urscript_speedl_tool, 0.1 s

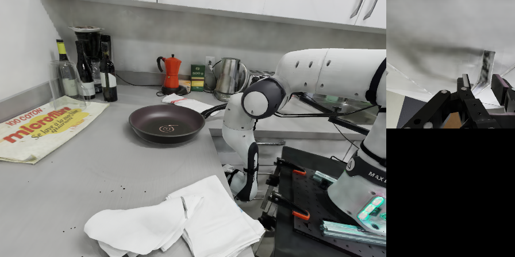R 386 654 795, 72 11 69, 0 -99 15, 34. Camera 805, 4 45 89, 100 -9 0

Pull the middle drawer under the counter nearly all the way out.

speedl(in_tool([-0.005, -0.001, -0.001, 0.00, 0.00, 0.00]), a=5)
rq_move(254)
